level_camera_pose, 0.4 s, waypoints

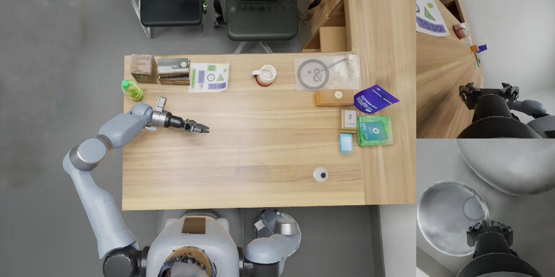R 377 1833 -298, 12 99 -11, -55 16 82, 16. L 9 1181 169, 97 6 -23, -1 -96 -29, 103. Camera 2089, 0 99 11, 100 0 0
R594958176512599489445516582016 L502795292597506477499404471103

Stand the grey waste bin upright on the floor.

R595957175514599489445516582000
